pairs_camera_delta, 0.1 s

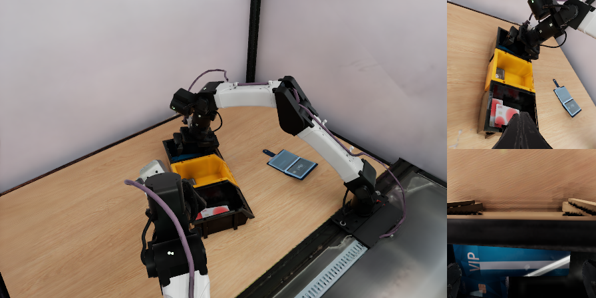R -104 10 1157, -25 66 71, 92 -6 38, 93. L -94 87 738, -4 -31 95, 80 -58 -15, 0. Camera 796, 0 -77 -64

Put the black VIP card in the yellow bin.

R: position x=+3 y=-15 z=-15 rotation rx=-0.1 ry=+0.0 rz=-0.1 grip=+1 | L: position x=+0 y=+0 z=+0 rotation rx=-0.1 ry=+0.0 rz=+0.0 grip=+1
